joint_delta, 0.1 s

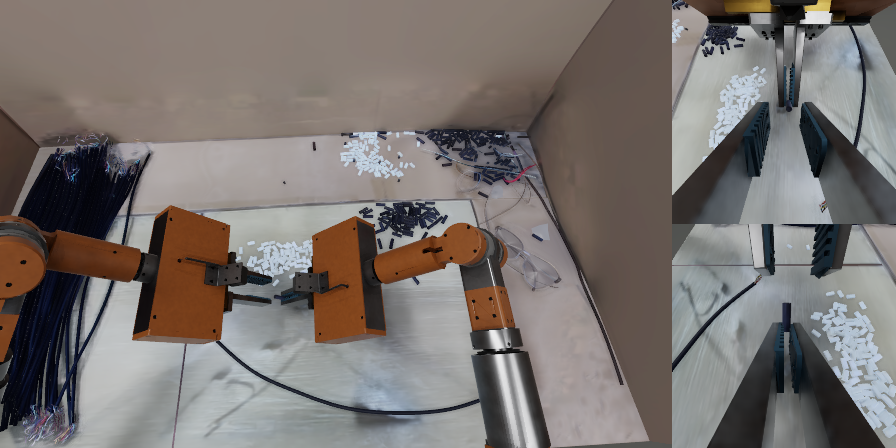R joints 135 -107 -79 -52 24 93 -85, 515 31 60, -1 70 -72, 100 0 -1, 4. L joints -117 -95 111 -88 -46 93 55, 520 76 94, 0 -70 -71, -100 -1 1, 24. Camera 379 -3 615, 43 -7 -90, -5 -100 5

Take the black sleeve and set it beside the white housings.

R500500500500500500500496 L501498504503504497502499
